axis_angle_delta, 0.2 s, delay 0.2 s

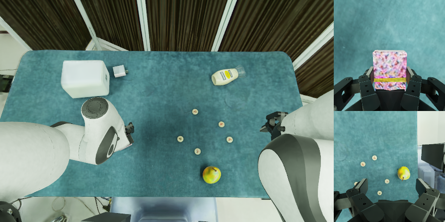R 339 -252 320, 3 0 -100, -100 2 -3, 85. L 388 211 48, 0 0 -100, -56 83 0, 53. Camera 204 10 854, 37 3 -93, 9 -100 1

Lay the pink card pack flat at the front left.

left position: -1.4 0.2 -1.2; rotation: 0.14 -0.99 0.07 0.1; gripper: 1.4
